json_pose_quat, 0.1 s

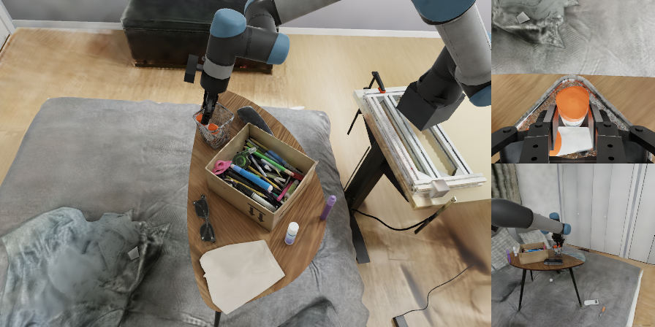R 837 -145 112, 30 -1 -95, -42 -90 -12, 26. Camera 1004 483 783, -24 -51 -82, -90 43 0
{"arm": {"position": [0.837, -0.145, 0.112], "rotation": [0.027, -0.963, 0.223, -0.149], "gripper": 0.026}}

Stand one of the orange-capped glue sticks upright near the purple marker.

{"arm": {"position": [0.834, -0.143, 0.125], "rotation": [-0.020, -0.961, 0.209, -0.182], "gripper": 0.000}}
